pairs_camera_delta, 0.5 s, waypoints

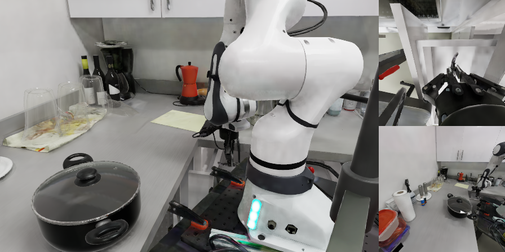R 165 148 1055, 9 93 37, 24 -38 89, 18. Camera 491, 0 -92 -38

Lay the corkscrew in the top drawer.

position x=+2 y=+74 z=+31 rotation rx=-0.3 ry=-0.1 rz=-0.2 grip=-17
